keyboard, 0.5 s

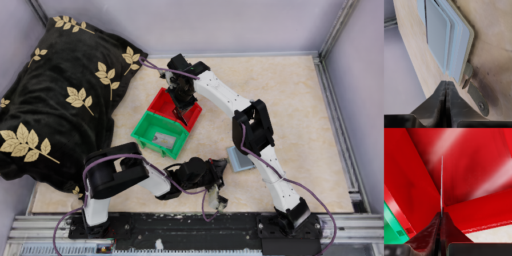R -82 871 564, -39 91 16, 76 21 62, 0. L 78 910 367, 85 44 30, -41 90 -18, 0. Camera 953, -4 87 49, 100 4 0

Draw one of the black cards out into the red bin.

R> d14 f28 s24 k3 l2 x1 L> d1 r1
